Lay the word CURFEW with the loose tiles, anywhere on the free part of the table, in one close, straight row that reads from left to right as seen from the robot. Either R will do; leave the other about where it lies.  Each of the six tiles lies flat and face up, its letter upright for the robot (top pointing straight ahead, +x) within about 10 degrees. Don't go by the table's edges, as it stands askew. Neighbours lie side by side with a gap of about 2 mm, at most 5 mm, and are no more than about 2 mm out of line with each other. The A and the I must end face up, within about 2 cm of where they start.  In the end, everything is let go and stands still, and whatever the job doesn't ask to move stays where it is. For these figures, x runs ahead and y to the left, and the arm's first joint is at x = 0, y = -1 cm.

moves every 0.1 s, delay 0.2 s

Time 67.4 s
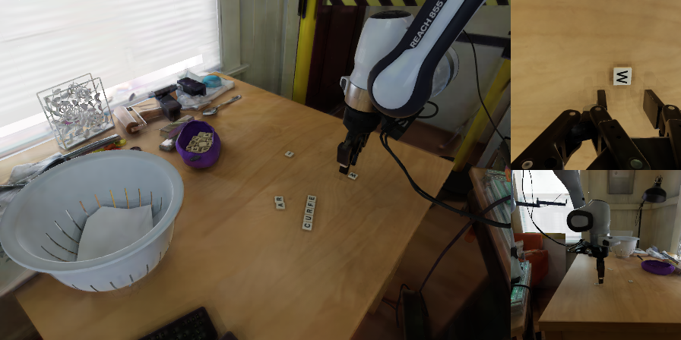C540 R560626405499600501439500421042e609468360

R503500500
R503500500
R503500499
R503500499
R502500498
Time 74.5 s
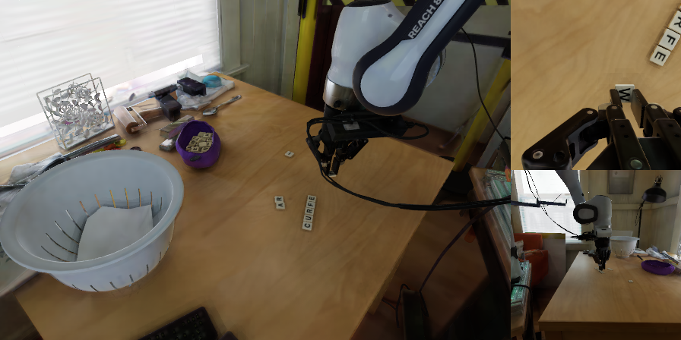C540 R542619390499600500400499494017e606467349

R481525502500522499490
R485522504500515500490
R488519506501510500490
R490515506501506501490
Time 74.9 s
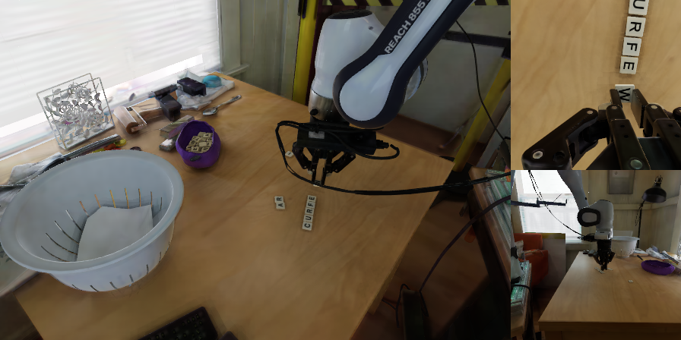C540 R538624388500600499402500519017e600470347

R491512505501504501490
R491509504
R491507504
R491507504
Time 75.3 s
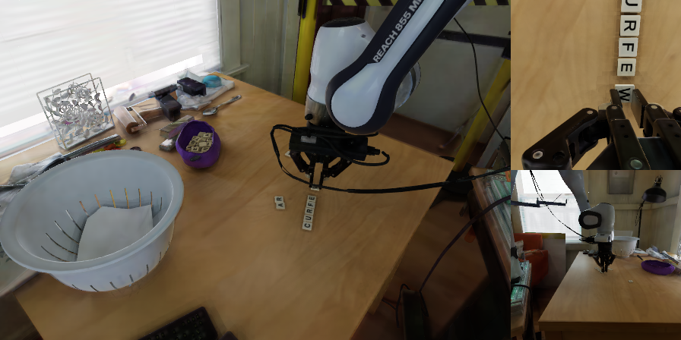C540 R537626388501600499403501524017e598472347

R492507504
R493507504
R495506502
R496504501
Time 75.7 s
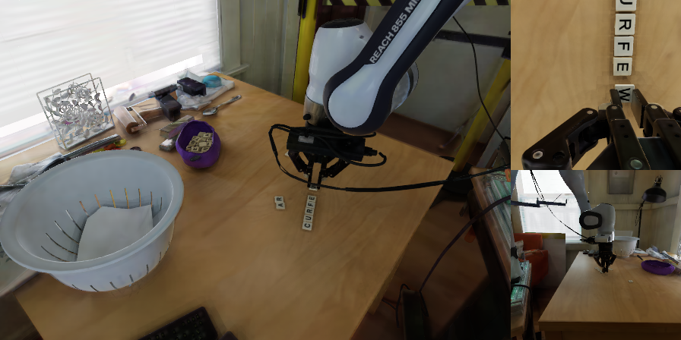C540 R536627389500600500403500525017e596473347

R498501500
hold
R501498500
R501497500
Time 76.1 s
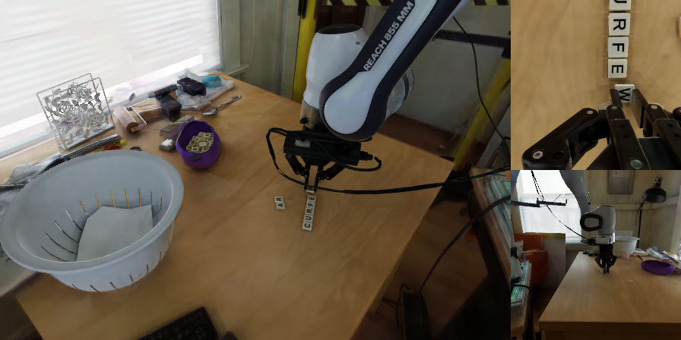C540 R535628389499600501403499525017e595474348

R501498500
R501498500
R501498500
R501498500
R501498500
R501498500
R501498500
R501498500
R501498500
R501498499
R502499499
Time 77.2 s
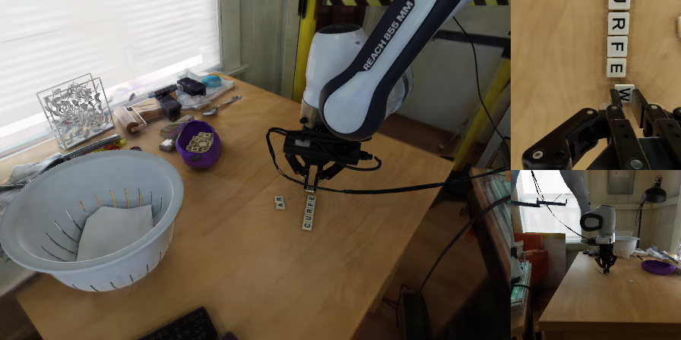C540 R535628389499600501403499525017e595474348

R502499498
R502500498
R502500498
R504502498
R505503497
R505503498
